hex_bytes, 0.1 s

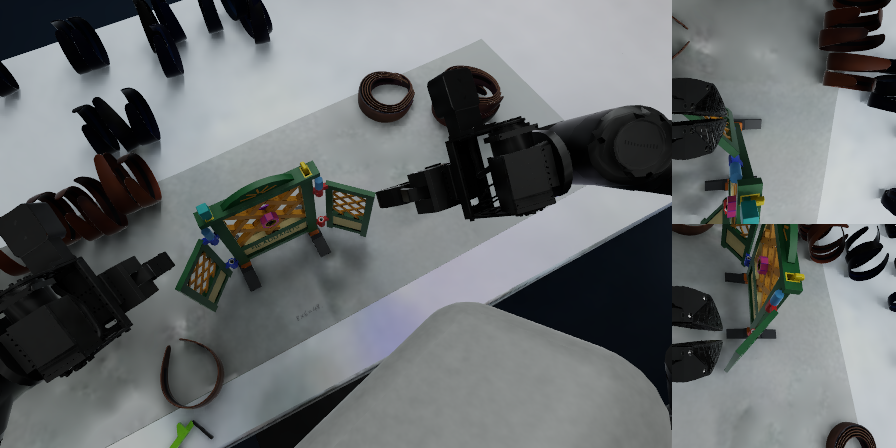R 79 586 288, -45 84 30, 85 29 44, 8. L -273 614 184, 1 85 53, 85 -29 44, 0. Camera 872, 0 93 38, 100 0 0

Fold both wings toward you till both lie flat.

82B7FE827800800800FFF8048128027F48007F9FFF
